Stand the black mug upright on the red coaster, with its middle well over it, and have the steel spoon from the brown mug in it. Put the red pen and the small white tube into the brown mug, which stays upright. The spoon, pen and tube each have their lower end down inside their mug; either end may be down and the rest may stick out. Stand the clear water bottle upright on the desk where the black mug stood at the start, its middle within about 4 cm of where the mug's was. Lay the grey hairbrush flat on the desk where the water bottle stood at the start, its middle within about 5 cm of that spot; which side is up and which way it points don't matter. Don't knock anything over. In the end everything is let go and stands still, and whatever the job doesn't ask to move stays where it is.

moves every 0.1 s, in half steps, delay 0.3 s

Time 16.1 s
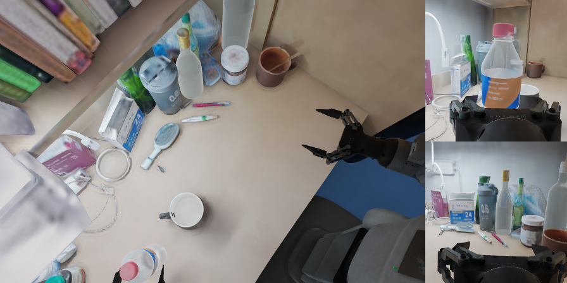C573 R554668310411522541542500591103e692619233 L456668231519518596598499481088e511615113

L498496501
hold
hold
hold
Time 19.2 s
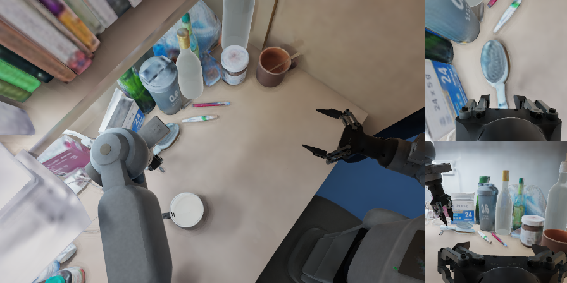C573 R554668310411522541542500591103e692619233 L452694299496597522570518431042e479617192

L498504496
L498504496
L498504496
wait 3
L495514498500498500500
L490528498
L496534500
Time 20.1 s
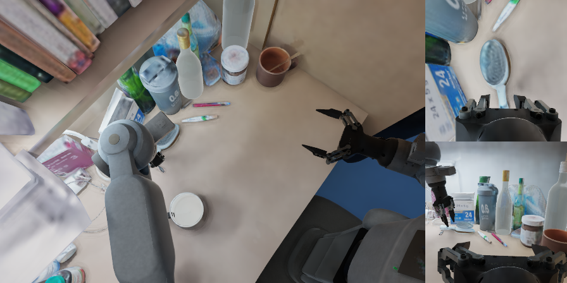C573 R554668310411522541542500591103e692619233 L452696300494598519569518430042e479617195

L500530504
L502516504499500498460
L503506501499500498460
L504500503500500500471
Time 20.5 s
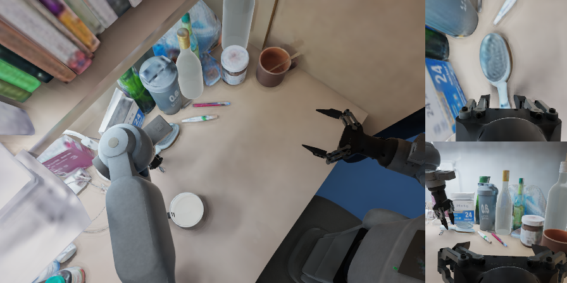C573 R554668310411522541542500591103e692619233 L450700300494598519569518430042e480618196

L505498504500500500481
L505498504500500500481
L505498504500500500481
L504498503
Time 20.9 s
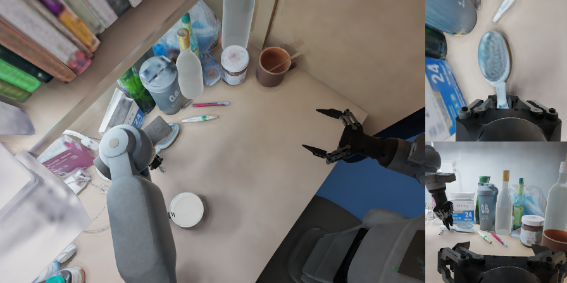C573 R554668310411522541542500591103e692619233 L450702299494598519570518430020e481619196

hold
hold
hold
hold
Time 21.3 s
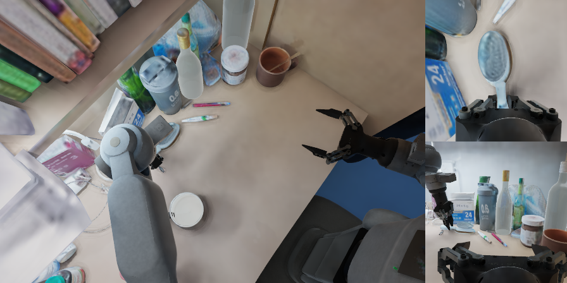C573 R554668310411522541542500591103e692619233 L450702300494598519570517431020e481619197

hold
L501484506
L503468510
L515452512502504499490
L528446510502506499490
L554464492502512499490
L577482475500518500490
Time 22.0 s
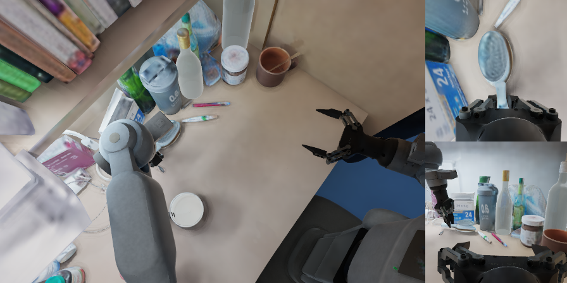C573 R554668310411522541542500591103e692619233 L452698301494598518570517430020e480617197

L605500458500524500490
L620502453500530500490
L625504445500532500490e491496437
L624502444502532499490e494492442
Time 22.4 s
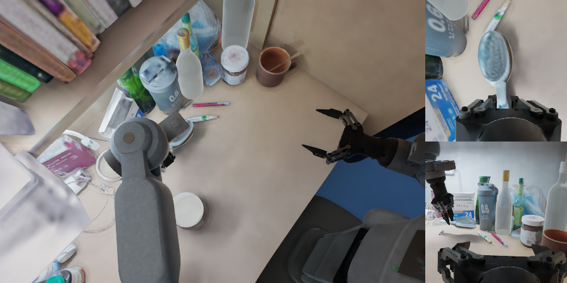C573 R554668310411522541542500591103e692619233 L463692298496598519563517424020e478615191

L619502435502532499490
L619502430500534500490
L614504420500536500490
L605502413499536498490
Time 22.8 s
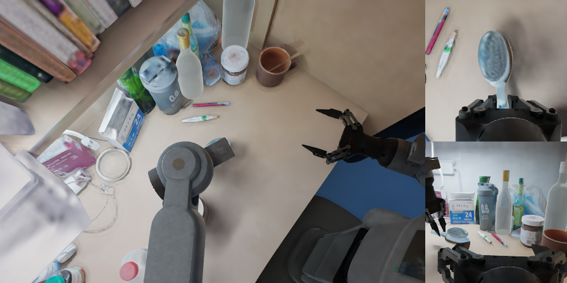C573 R554668310411522541542500591103e692619233 L486692287500598520546518413020e477615179

L576504399499534498490
L555504394502532499490
L505506393500524500490
L474506396499520498490e522454391
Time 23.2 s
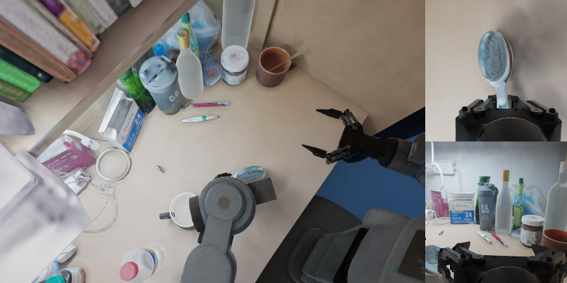C573 R554668310411522541542500591103e692619233 L507693270504598519523517404020e478614166

L447508417500512500490
L444510437
L462524466
L478538480499500498490
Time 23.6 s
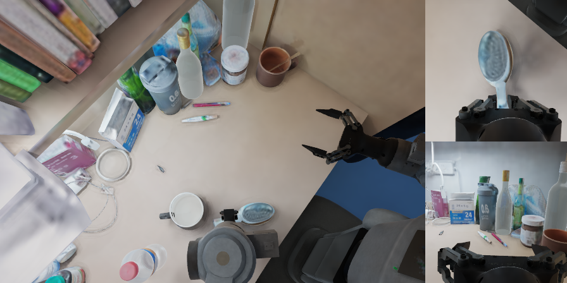C573 R554668310411522541542500591103e692619233 L507694249508598518506518402020e481609147

L494536489
L494526494
L497514499
L499508498
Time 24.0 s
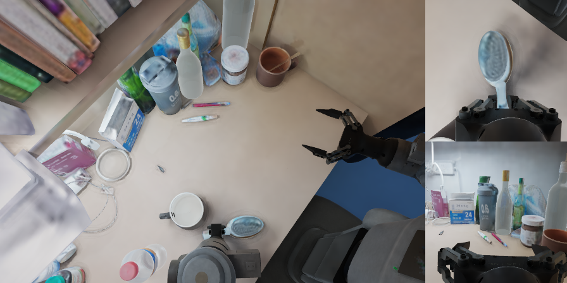C573 R554668310411522541542500591103e692619233 L500699243508598518504518402020e484606140

L499502498
hold
hold
L499502498500500500517
